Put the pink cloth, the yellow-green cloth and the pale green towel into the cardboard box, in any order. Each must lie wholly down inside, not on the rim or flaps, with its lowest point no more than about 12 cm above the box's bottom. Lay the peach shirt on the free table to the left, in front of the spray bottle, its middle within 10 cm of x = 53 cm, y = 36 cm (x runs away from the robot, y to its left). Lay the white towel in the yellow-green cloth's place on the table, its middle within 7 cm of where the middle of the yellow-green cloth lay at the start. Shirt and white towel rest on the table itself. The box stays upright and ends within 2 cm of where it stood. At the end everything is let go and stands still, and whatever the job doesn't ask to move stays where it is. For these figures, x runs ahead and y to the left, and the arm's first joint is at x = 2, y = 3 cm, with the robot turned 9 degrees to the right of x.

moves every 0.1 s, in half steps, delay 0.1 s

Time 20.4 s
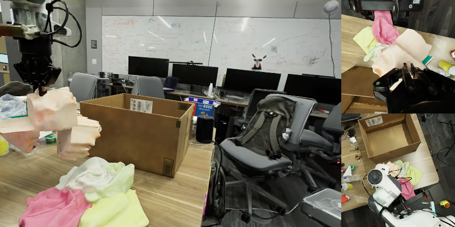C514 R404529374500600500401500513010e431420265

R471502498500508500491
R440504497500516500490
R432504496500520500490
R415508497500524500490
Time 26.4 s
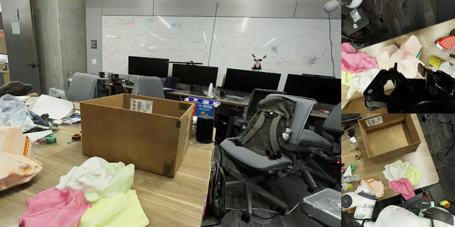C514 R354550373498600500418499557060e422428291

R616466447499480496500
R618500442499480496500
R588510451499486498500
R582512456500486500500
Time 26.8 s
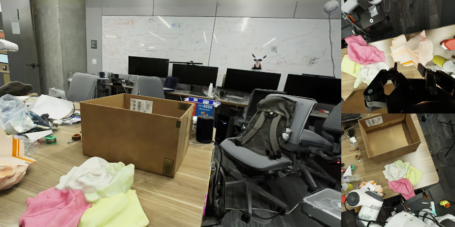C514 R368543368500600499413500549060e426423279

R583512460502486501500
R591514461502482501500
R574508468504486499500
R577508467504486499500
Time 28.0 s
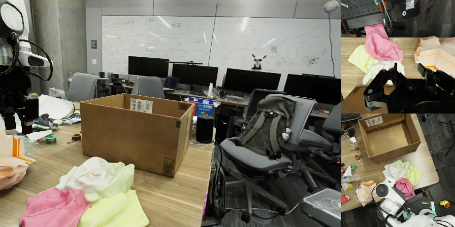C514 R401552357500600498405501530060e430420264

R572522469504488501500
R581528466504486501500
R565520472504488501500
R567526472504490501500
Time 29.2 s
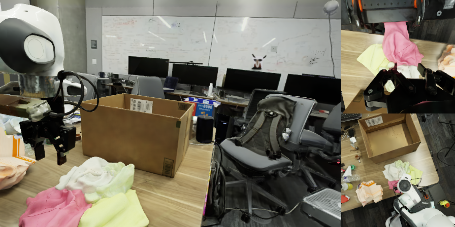C514 R428567347499600500402499519060e433420264

R530534492
R525528495
R520526496
R520524496
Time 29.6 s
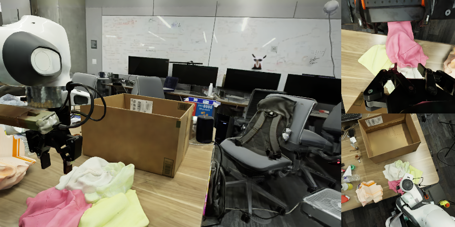C514 R432572346500600500402500518060e435420268

R520522496
R520522496
R520522496
R516520494
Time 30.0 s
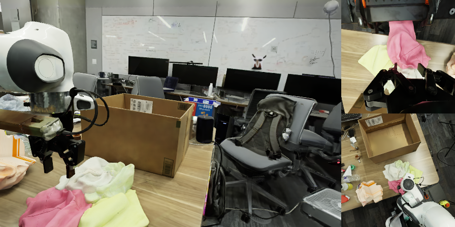C514 R434574345500600500402500518060e435421271

R514514496
R509510497
R509506498
R509504498
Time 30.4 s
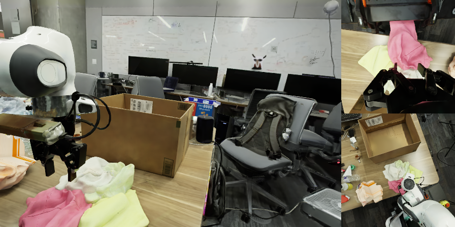C514 R434576345500600500402500518060e436421273

R509504498
R507504498
R505502497
hold
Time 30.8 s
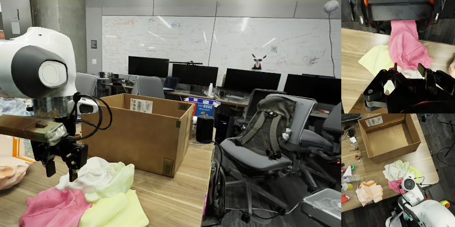C514 R435576345500600500401500517060e436421273

hold
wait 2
R500526500
R500554500500498500500
R500582500
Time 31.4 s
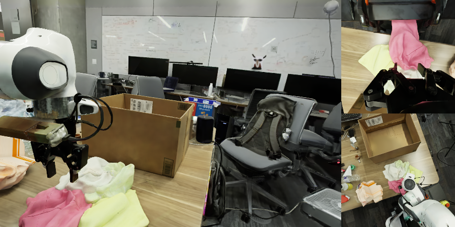C514 R436577345501600501401500515060e437422275

R498602499
R495586503497506503500
R493580508495506503500
R491574516498506501500
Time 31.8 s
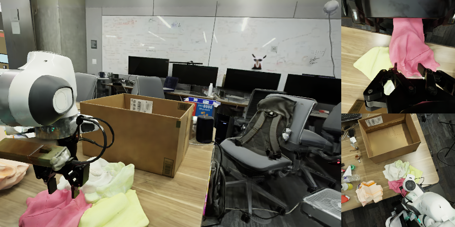C514 R437589343500600501401500513060e440426288

R490562520
R488554517
R490548514
R492542514
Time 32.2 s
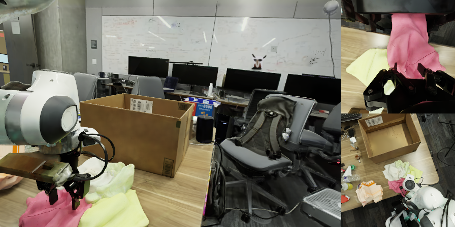C514 R437597343499600500401499514060e441431299

R493530515499504498460
R493520515499504498460
R493510515499504498460
R490508512498504499460
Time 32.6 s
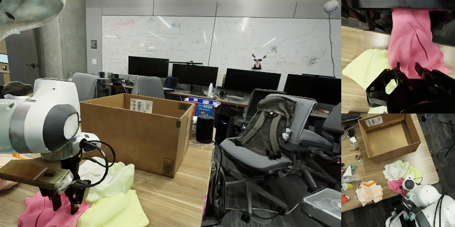C514 R437600344500600500401500514041e440434303

R488510507498504499465
R487510502498502499474
R485512500496502499484
R486512498496504499491
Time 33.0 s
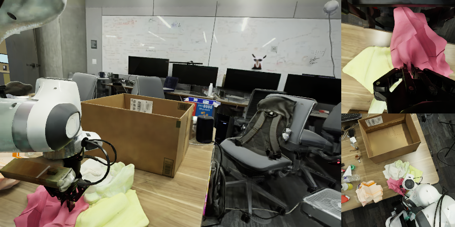C514 R437600345500600501401500514010e440434303

R488512498496504499491
R494508500498502499491
R502502507
R506496508
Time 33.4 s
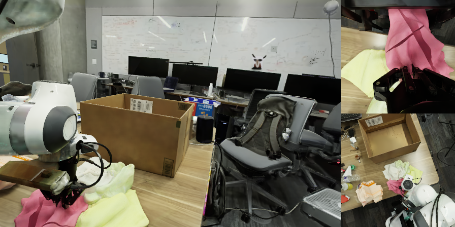C514 R435602344500600499401500515010e439435305

R507494506
R505494504
R503466505
R502438509
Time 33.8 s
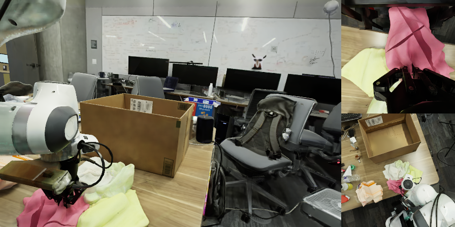C514 R436602345500600500401500515010e439435305

R500398513
R504366516
R509344513
R512334508
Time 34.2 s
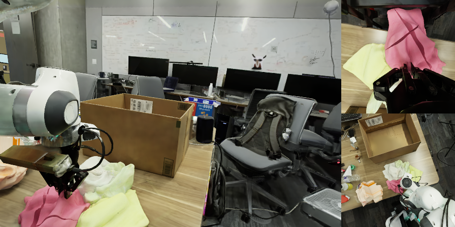C514 R434592349499600499401499516010e440430295

R511334499
R508338494
R507346492
R504352495
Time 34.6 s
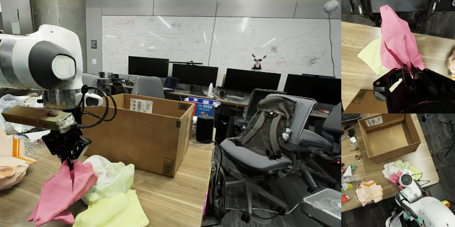C514 R435571353500600499401500517010e436421273

R499372496
R495392496
R492430493
R490460491
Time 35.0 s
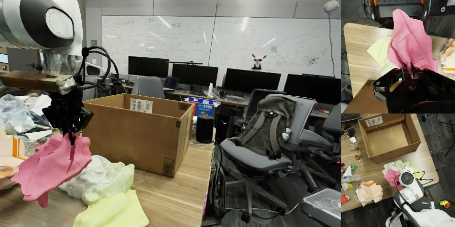C514 R437553354502600500401502517010e432420257

R491482489499496504491
R491492489498496506491
R491494489498496506491
R490494491498496506491
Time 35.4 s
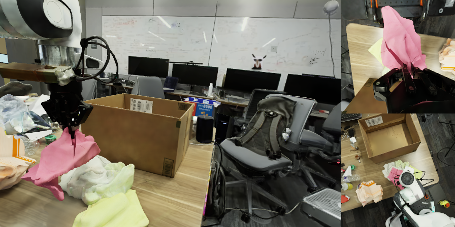C514 R437550354502600500401502517010e431420253

R494492492
R495492494
R499494498
R501496498
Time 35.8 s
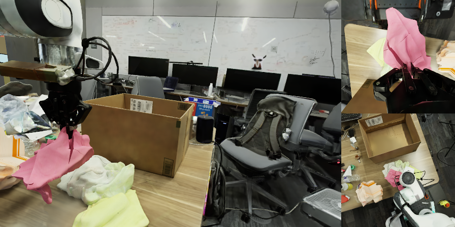C514 R436550353500600500401500515010e431420253

hold
hold
R501504498
R501504498
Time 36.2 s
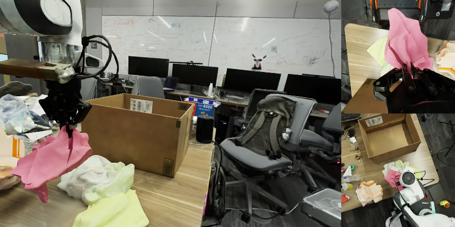C514 R436549353499600500401499515010e431420252

R501504498
R501504498
R501504498
hold
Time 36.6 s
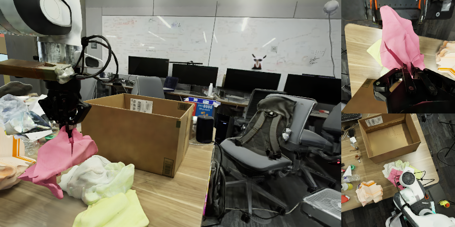C514 R435549353500600500401500515010e431420252

hold
hold
hold
hold
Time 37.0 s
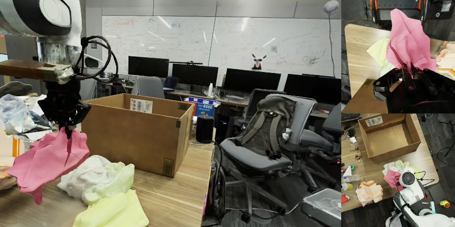C514 R435549352500600499401500515010e431420252

R506468514501494498491
R510436528501486498491
R514392544500474500491
R521360556500466500491
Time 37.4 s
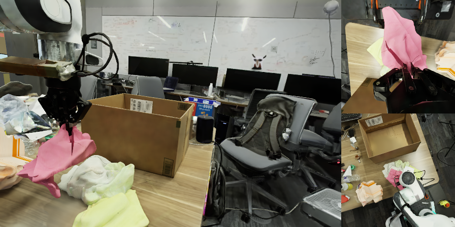C514 R435546354500600500401500512010e431420251

R526344566501462498491
R529342569499460498491
R534354581499458496491
R538366595499458496491
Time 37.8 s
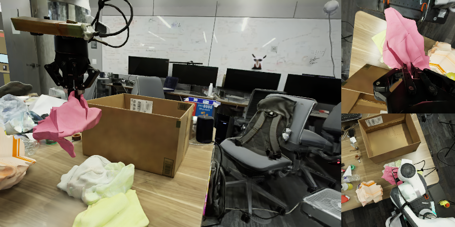C514 R437525363499600502400499495010e431420248

R538398601499462496491
R538428603497466495491
R538450603495470494491
R531472585495478496491
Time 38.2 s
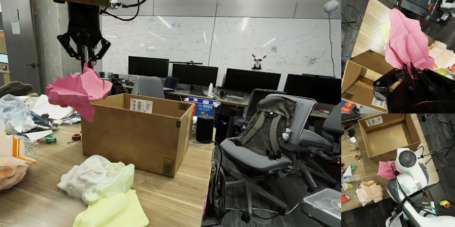C514 R441507375500600506403501477010e432420252

R534482588495480496491
R537484593497480495491
R540482602498478493491
R535488586497482495491
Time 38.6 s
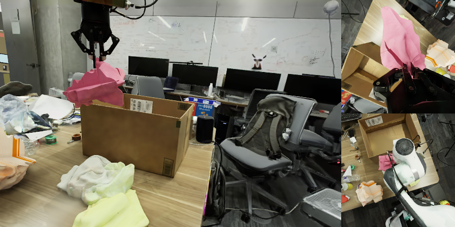C514 R444503385500600507405502468010e435420262

R536494590497482495491
R538500597498482493491
R543500607500482492491
R537504591500486494491
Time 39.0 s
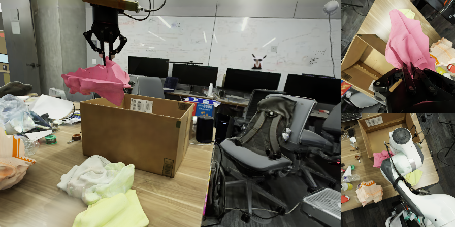C514 R447501397500600509408503460010e437421271

R538506595500486494491
R541506600500484494491
R544506609502482492491
R539508593500486492491
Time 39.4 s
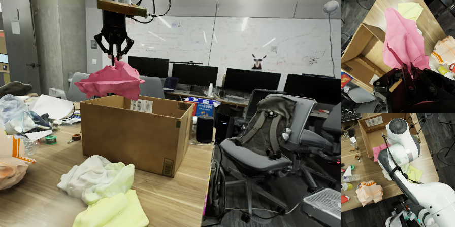C514 R450501408500599511411505454010e439423281

R540510596500486492491
R541510600500484492491
R544508609502482492491
R539508591500486494491
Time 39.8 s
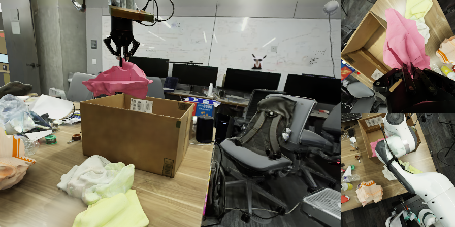C514 R453501420501599514415508448010e442427290

R541514594500486494491
R541518598500486492491
R543520607500484492491
R537520591500486492491
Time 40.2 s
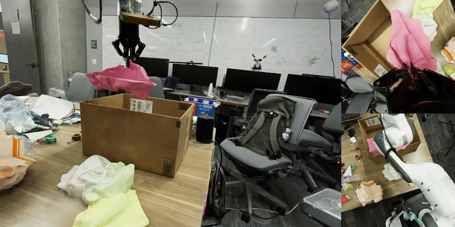C514 R457501431500599516418510443010e444432300

R535540586498488493491
R533558583496488493491
R535574584496486493491
R529564569496490493491
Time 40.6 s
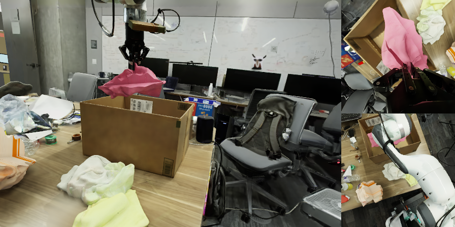C514 R460504441500598517422511438010e446440310

R524578553494492492491
R520586537492494493491
R517598528492496493491
R514582523493496494491
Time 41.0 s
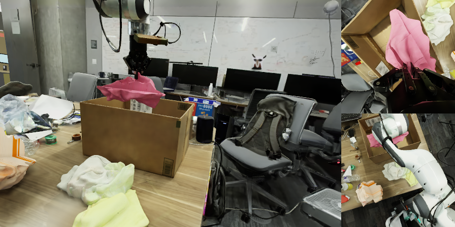C514 R462515447499599515424509436010e448447317

R513588521493496494491
R513592521493496494491
R513602521494498492491
R515588521496498493491
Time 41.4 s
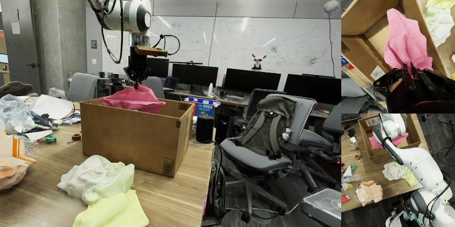C514 R462526447498599511424506435010e449451321

R515592521496498493491
R513596519496498493491
R514604517494498492491
R514590517496498493491
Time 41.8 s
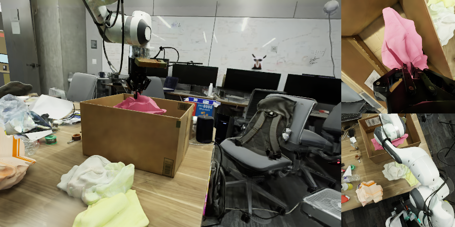C514 R462538448498600508424503435010e449456324

R514594517496498493491
R516598517494498492491
R516606517494498492491
R515590519496498493491
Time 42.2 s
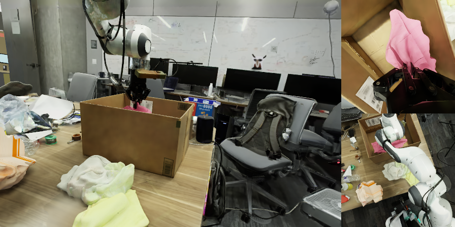C514 R462550447497600504424500435010e450461327

R515594519497498491491
R513590519497496491491
R513588519497496491491
R513572519497496491491
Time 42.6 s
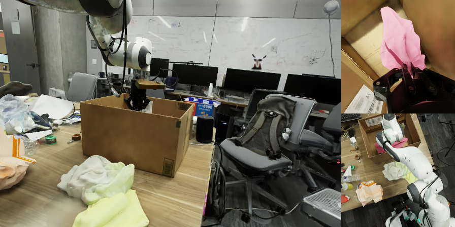C514 R462561447496600501424498435010e451467330

R511566518498496491491
R511558518498496491491
R511554518499496489491
R510546516501496490491
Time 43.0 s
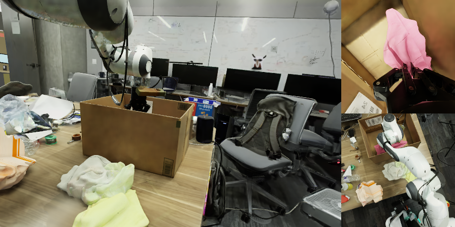C514 R462568448496600499424496435010e451472332

R510544516501496490491
R509540513501496490491
R509540513501496490491
R511540514501496490491
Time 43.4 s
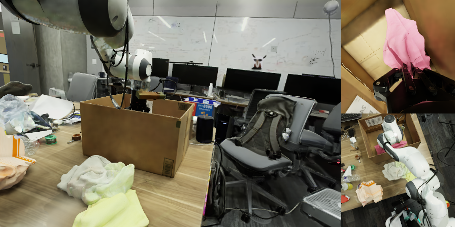C514 R462572448495600499424496435010e451474333

R511542514501496490491
R511538514501496490491
R511534512501496490540
R511528512501496490540
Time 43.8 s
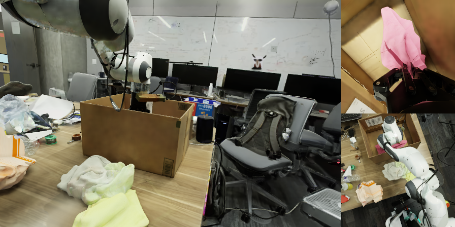C514 R462574448495600499424496435011e451475333

R511524512501496490540
R509522511501496490538
R510524509499496489529
R508524509498496491519
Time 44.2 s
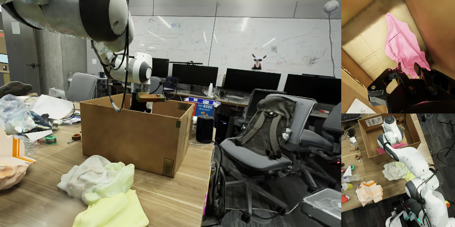C514 R463575448496600500424497435044e451476333

R504518507500496494510
R500510506
R501502504
R502496501
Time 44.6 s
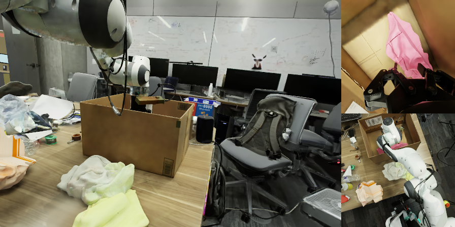C514 R463578449500600499425500434059e450479334

R502494499
R501496496
R500498494
R500498494
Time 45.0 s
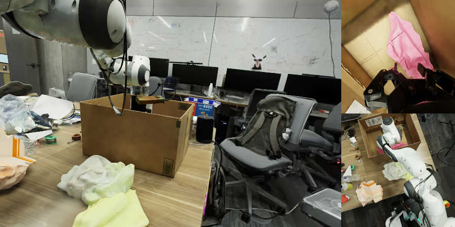C514 R464578450500600500425500434059e450479335

R500498494
R500498494
R500498494
R500498494
R500498494
R498498493
R497498495
R495498494
R495498494
R495498494
R495498494
R497496497
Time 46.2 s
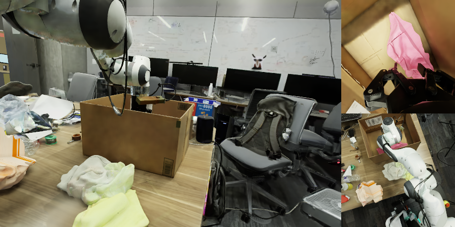C514 R464578450500600500425500433059e450479335

R497496497
hold
hold
hold
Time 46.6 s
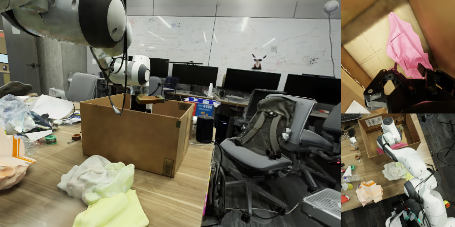C514 R464577449500600500425500433059e450478334

hold
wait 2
R499466502
R499432502502502499500
R500386500
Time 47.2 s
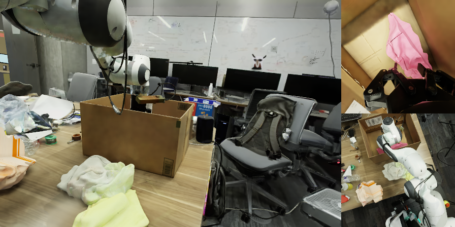C514 R464576449500600500425500433059e450477334

R501356498504502499500
R497340489
R494338479
R489348459
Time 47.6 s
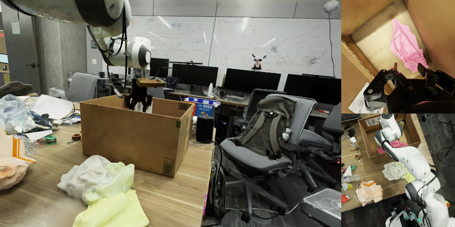C514 R464555450501600502426502433059e449468331

R485358445498504501500
R485394426496516501500
R487424412495530503500
R489456417498534501500
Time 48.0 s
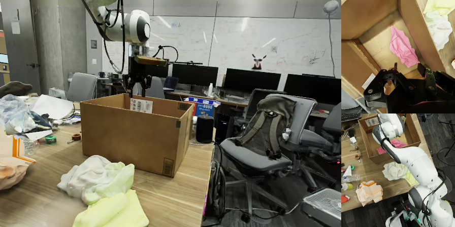C514 R462534444501600501424501435059e448455323

R494476410498542501500
R498486410500550500500
R500492410502556501500
R502492409504558499500
